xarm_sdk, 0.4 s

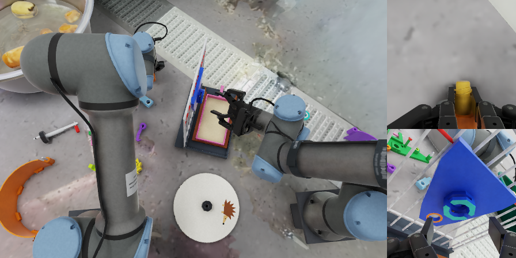R 409 -48 226, 61 71 -35, 67 -23 71, 66. L 687 204 22, 26 3 -97, 12 -99 0, 21. Camera 43 84 973, 34 -6 -94, -8 -100 3
right.set_servo_cartesian([408.8, -48.3, 225.5, 116.4, -38.0, 122.6])
right.set_gripper_position(644)
left.set_servo_cartesian([686.6, 204.0, 21.9, 180.0, -15.2, 6.8])
left.set_gripper_position(200)

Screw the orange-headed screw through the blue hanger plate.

right.set_servo_cartesian([408.9, -48.3, 225.6, 116.5, -37.9, 122.6])
left.set_servo_cartesian([686.1, 204.0, 44.9, 180.0, -15.1, 6.9])
left.set_gripper_position(5)
